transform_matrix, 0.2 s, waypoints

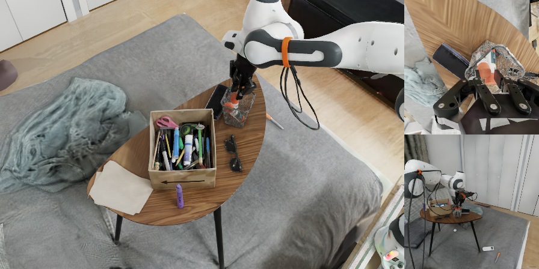R 672 19 120, 8 16 -98, -90 43 0, 35. Camera 176 764 1054, 40 -46 -79, -75 -66 0
matrix: -0.424 -0.902 0.078 0.672 -0.888 0.432 0.159 0.019 -0.177 -0.002 -0.984 0.120; gripper: 0.035

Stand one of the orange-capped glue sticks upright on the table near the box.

matrix: -0.424 -0.903 0.077 0.673 -0.889 0.431 0.157 0.020 -0.175 -0.002 -0.985 0.119
